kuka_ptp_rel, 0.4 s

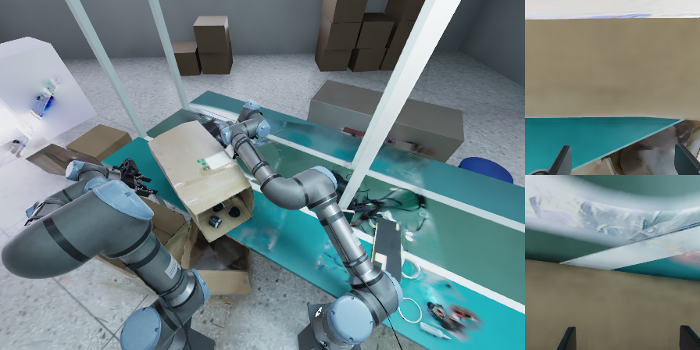R joints -63 -154 -22 -87 119 81, 803 103 163, -13 47 -87, -80 -57 -18, 88. L joints -46 -103 -106 -69 52 102, 576 445 180, 35 -52 -78, -83 -56 -1, 88. Camera -92 -45 989, 66 -3 -75, -5 -100 -1

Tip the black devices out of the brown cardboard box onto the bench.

R: PTP_REL {A1 1.33, A2 1.75, A3 -3.21, A4 2.19, A5 -0.15, A6 1.52}
L: PTP_REL {A1 -4.12, A2 -0.55, A3 0.32, A4 3.44, A5 -0.39, A6 -5.21}
